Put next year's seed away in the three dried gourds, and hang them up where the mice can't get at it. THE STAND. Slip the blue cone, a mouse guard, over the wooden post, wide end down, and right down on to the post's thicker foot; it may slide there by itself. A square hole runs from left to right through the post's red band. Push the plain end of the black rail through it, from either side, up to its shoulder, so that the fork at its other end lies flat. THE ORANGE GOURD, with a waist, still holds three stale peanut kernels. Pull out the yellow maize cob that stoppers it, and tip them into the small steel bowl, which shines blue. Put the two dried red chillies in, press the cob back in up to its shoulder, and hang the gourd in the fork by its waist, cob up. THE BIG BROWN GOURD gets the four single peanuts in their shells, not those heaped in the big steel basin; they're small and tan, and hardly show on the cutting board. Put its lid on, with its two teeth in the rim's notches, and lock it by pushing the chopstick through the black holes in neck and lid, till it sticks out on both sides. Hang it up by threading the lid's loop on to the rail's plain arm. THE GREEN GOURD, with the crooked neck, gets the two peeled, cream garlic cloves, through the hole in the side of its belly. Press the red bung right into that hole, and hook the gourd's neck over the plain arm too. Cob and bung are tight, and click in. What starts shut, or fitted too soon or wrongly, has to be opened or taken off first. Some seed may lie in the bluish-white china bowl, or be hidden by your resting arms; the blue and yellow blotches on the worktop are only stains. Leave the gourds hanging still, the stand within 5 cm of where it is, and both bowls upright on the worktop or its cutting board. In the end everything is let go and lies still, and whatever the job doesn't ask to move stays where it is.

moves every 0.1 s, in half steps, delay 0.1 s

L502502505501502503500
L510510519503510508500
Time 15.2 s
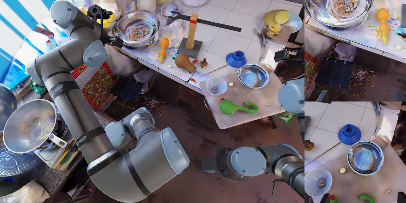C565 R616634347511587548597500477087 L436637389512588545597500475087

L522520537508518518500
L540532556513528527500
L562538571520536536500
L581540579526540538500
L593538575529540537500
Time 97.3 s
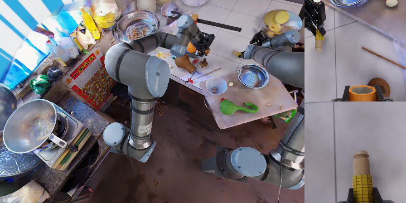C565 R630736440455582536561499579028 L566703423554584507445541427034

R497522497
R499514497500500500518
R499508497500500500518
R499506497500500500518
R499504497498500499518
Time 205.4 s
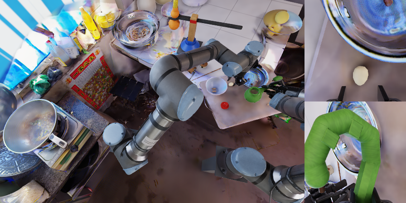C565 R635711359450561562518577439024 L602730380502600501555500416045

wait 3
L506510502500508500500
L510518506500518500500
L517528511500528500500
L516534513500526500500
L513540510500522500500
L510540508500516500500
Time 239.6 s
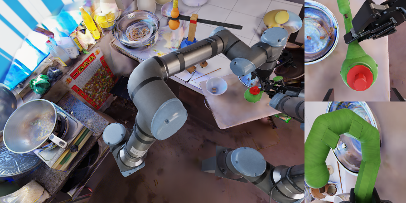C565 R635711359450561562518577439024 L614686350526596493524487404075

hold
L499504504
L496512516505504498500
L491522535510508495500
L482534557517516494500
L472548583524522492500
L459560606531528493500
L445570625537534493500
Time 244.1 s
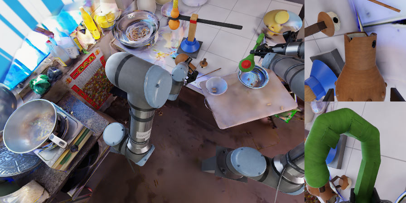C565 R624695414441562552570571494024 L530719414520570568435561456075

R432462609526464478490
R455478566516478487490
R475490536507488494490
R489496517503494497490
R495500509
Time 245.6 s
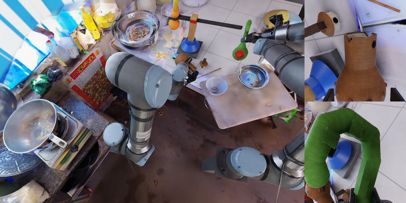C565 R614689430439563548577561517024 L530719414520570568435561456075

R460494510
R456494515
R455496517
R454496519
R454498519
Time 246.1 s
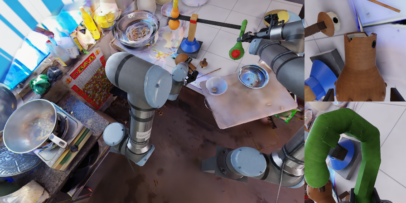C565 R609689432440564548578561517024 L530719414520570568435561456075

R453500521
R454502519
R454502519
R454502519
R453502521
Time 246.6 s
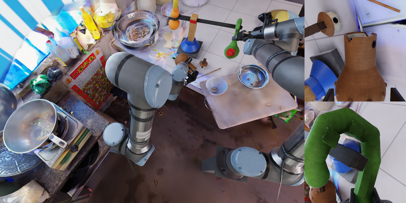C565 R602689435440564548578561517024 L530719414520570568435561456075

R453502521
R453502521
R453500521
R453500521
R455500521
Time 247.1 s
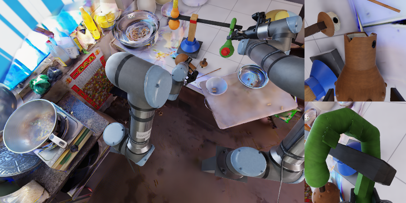C565 R595689438440564548578561517024 L530719414520570568435561456075

R455500521
R455500523503502499490
R455500523
R455500523
R458504526510500495490
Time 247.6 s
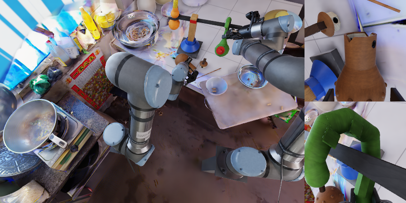C565 R588689441440564549578560517024 L530719414520570568435561456075

R461506530518500492490
R462506530525500490490
R464510533530500488490
R465510534535500488490
R467510535536500486490
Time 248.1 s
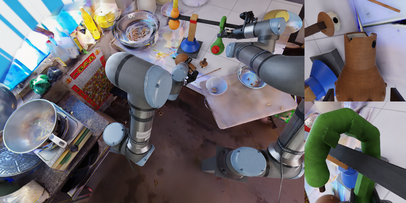C565 R582690445443561555580555522024 L530719414520570568435561456075

R468510537537500487490
R468510537537500487490
R468508537537500487490
R468508537537500487490
R469506535537500487490
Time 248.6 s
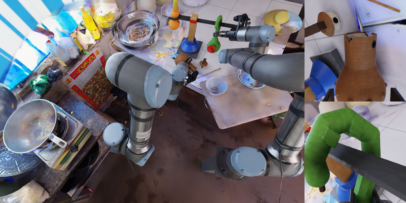C565 R578692451447553566584544532024 L530719414520570568435561456075

R472504534535500488490
R476504529530500490490
R477502525527500491490
R480502524525500490490
R481500522523498492490
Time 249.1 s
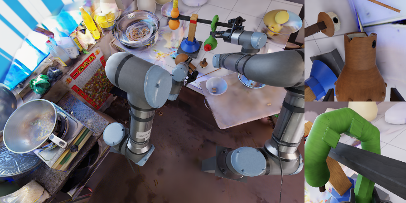C565 R574693456450544575586532539024 L530719414520570568435561456075

R481500521523498492490
R484498519520498493490
R485498518519500495490
R488498515515500495490
R491502512512500496490
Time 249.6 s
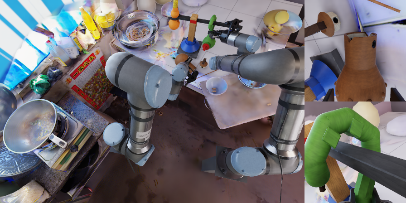C565 R571693459451538579587525542024 L530719414520570568435561456075

R492504510510500495490
R492506510510500497490
R492506510510500497490
R493506508508500497490
R493506508508500497490
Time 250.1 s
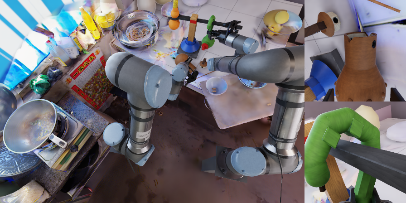C565 R570693460452535581588522543024 L530719414520570568435561456075

R493504506507500498490
R496506505
R497506503
R499506504
R499506502
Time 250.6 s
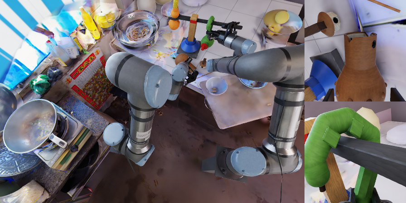C565 R570695461452533582588520543024 L530719414520570568435561456075

R499506502
R499506502
R500506500
R500506500
R500506500
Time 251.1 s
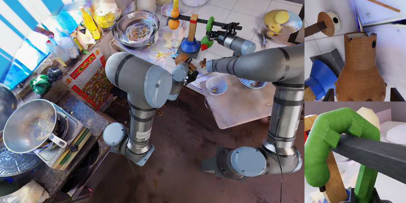C565 R570696461452532582588519544024 L530719414520570568435561456075

R500506500
R500506500
hold
hold
hold
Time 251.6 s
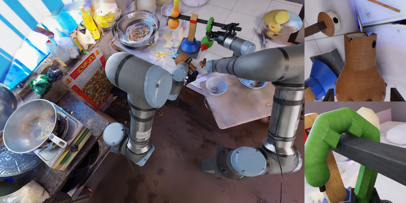C565 R570696461452532582588519544024 L530719414520570568435561456075

hold
R500502500500498500523
R500502500500498500523
R500502500500498500523
R500502500498500499523
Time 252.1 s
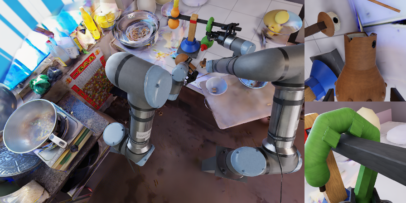C565 R570697461452532582588519544031 L530719414520570568435561456075

R506496490500500500516
R512490481
R518486470
R521480463
R522478461
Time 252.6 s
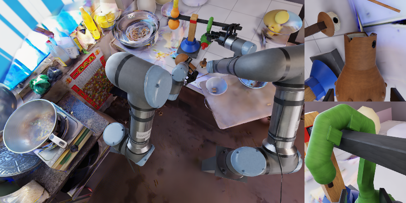C565 R571696459452533581588519544046 L530719414520570568435561456075

R522478459
R523478457
R522480459
R525448458498502499486
R527416457496504500486
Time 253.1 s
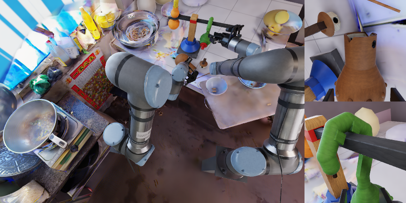C565 R574694454452532581588519544046 L530719414520570568435561456075

R541388439489512502486
R554370422481520505490
R567362406476528508500
R554392422481524505500
R559392415478526507500
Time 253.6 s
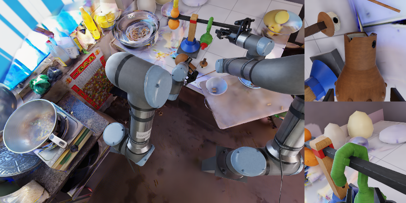C565 R580678445457537582590524536032 L530719414520570568435561456075

R561390410476526508500
R569378400473530509500
R559396414476524506500
R546418432483520506500
R530450456489512502500
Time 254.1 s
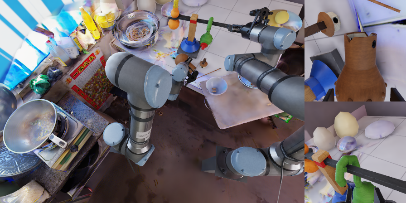C565 R590660431468547582593531519032 L530719414520570568435561456075

R517472472493508502500
R510486485
R505492491
R504496495
R501496496
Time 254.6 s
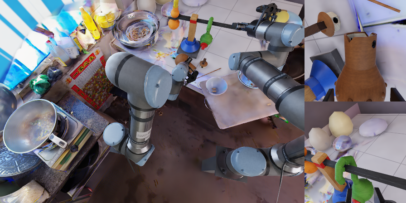C565 R592657428470549582593532515032 L530719414520570568435561456075

R501498498
hold
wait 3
R510512497497502503500
R543546484483514506500
R591598460463530513500
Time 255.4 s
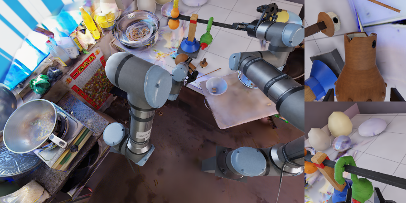C565 R593657427470550581593533514032 L530719414520570568435561456075

R644660423441552520500
R692712375421574527500
R659678388433562523500
R679704342422576525500
R630648375443556519500
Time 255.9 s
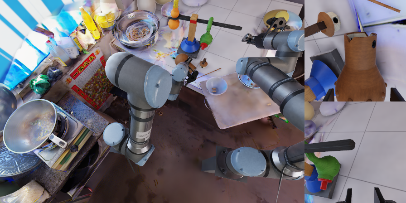C565 R613679416484570570589541479032 L530719414520570568435561456075

R648676324430572520500
R611632358447556516500
R626658302433570517500
R593618343448554512500
R603638291437568514500
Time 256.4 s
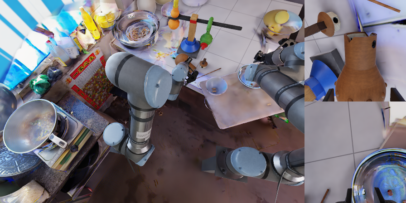C565 R635705390497590544568534436032 L530719414520570568435561456075

R574602338451552511500
R577612296442562512500
R570610276440566511500
R554586317452552507500
R543576322455550506500
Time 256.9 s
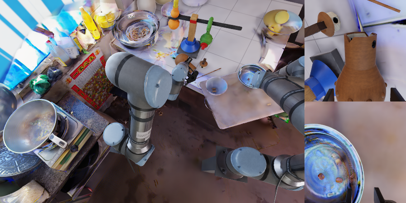C565 R647722360500599516542514410032 L530719414520570568435561456075

R530554362464538505500
R519536402475526503500
R511522438484516502500
R507512466491508501500
R502506484
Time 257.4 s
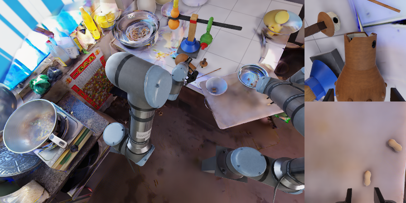C565 R651729344500600501527501404032 L530719414520570568435561456075

R501502492
R501502496
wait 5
L506510502
L512518507
L520528510
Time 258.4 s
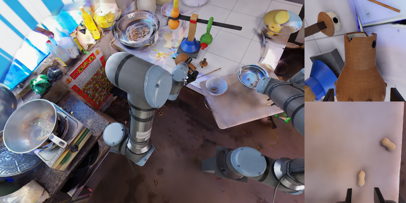C565 R651729343500600500527500404032 L530719414520570568435561456075

L525534514503500499500
L527538515
L527538515
L527540515
L527538513
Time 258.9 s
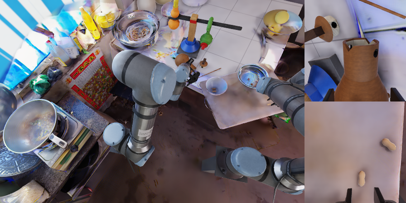C565 R651729343500600500527500404032 L533724416520570569435562456075

L527538515503500499500
L527538515
L526538516
L522538519
L520538525
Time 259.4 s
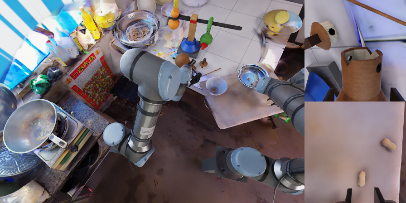C565 R651729343500600500527500404032 L537730418520569569435562457075

L515532523
L511526521
L508522518
L505514515
L503510510
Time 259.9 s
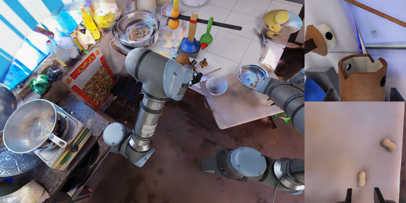C565 R651729343500600500527500404032 L539734421520569570435563457075

L502506507
L500504504
L499502502501500498460
L499502502501500498460
L500500500501500498460
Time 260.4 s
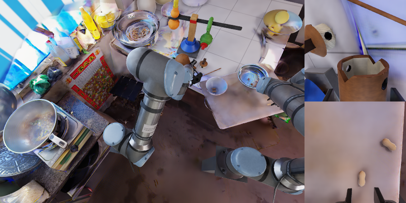C565 R651729343500600500527500404032 L540735422521569570435563457075

hold
L494458500495500496460
L489416502490498492460
L479408505483498483460
L471412508479496477490
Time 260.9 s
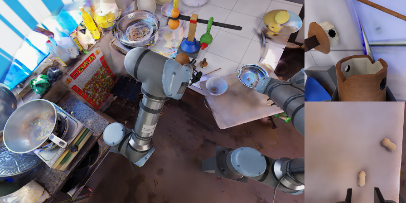C565 R651729343500600500527500404032 L539731422522569569436563456058

L465434508475496471490
L460452508471494469490
L460464508470494467490
L460470508468494466490
L460474510468494466490
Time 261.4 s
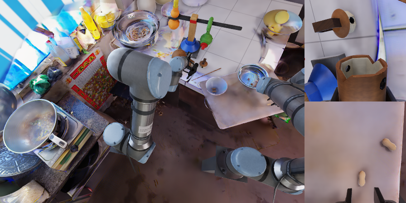C565 R651729343500600500527500404032 L534722424531574560447565446058

L460476510468494466490
L460476508468494466490
L462476509470494467490
L470480506476496474490
L471478504473496470490
